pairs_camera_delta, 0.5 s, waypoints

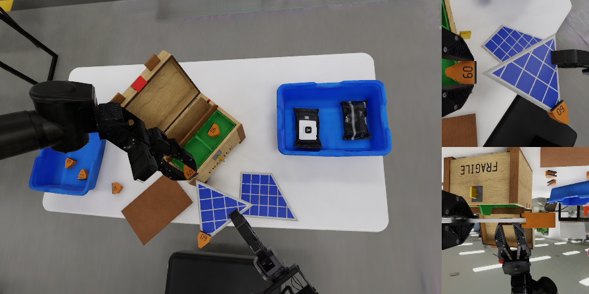R 38 177 652, -58 -76 28, -20 -21 -96, 5. L -89 65 690, 55 49 68, -75 64 15, 32. Camera 855, -17 -24 -96

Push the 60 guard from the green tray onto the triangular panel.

R: position x=+0 y=+1 z=+0 rotation rx=-0.1 ry=+0.0 rz=-0.1 grip=-5 | L: position x=+8 y=+11 z=-4 rotation rx=+0.0 ry=+0.3 rz=+0.0 grip=-32
